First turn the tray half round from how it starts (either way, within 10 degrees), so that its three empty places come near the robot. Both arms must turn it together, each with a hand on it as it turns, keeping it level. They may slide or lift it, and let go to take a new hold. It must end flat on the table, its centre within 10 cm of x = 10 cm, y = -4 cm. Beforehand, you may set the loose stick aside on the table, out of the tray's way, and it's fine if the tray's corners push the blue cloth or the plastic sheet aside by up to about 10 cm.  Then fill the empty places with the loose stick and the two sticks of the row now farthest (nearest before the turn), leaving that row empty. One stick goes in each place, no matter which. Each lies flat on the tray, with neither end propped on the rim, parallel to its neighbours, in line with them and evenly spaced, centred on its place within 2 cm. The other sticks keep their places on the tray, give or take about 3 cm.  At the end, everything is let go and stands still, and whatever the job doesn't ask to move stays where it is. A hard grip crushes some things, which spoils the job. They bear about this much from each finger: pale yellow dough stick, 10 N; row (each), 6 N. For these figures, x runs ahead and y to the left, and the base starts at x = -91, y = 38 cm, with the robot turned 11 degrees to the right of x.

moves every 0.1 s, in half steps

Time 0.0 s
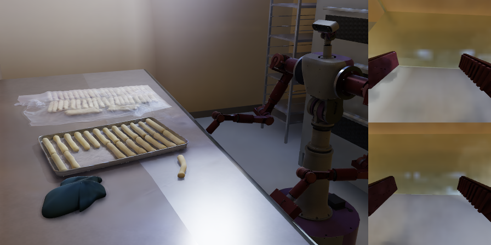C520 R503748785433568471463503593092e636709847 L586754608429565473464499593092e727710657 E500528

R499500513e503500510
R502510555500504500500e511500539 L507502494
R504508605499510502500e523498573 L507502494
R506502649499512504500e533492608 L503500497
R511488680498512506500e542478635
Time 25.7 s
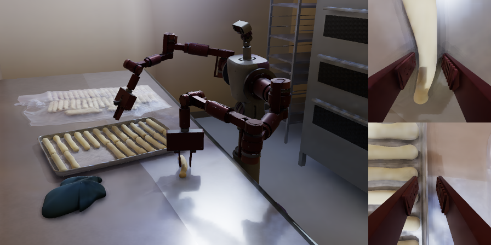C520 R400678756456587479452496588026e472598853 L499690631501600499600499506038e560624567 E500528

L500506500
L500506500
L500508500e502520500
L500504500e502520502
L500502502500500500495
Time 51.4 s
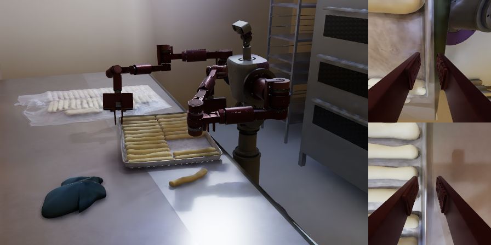C520 R409677729505588452402495480026e468614830 L532677705504598480598500521023e510626636 E500528

L480502516504500491500e500496498
L470504524505500489500e500494498
L459506528507500487500e500490500
L446506533509500486500e501488496
L433508537513500486500e500488498
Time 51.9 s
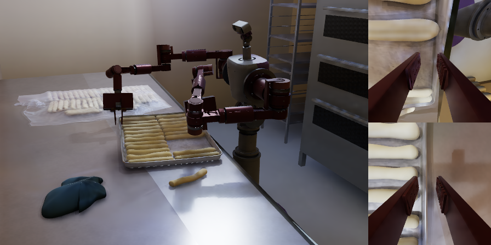C520 R409677729505588452402495480026e468614830 L521679714517598488597486519023e510624636 E500528

L419508536517498487500e501488496
L407508531517498489500e501486496
L392508528520496492500e500486498
L379508521524496495500e501486496
L365508508522496501500e501484496
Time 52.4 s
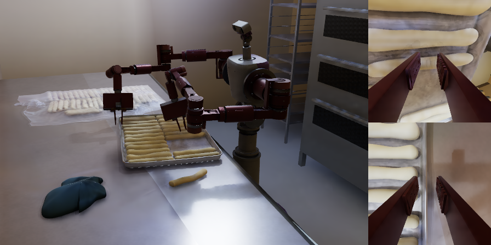C520 R409677729506588452402495480026e468614830 L492682722525597507595474516023e510621634 E500528

L360506496523496505500e501484496
L352502484523494509500e501486494
L349498469522492513500e501486496
L354494458519494516500e501486494
L356492446516494520500e501486496
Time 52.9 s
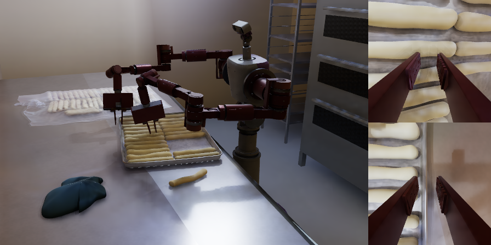C520 R409677729506588452402495480026e468614830 L453682715513595528597482515023e510618633 E500528

L365490436514492521500e501486494
L378486432509494523500e501488496
L394484432506494522500e500490498
L414484436504496517500e500490498
L430486444505496515500e502492498
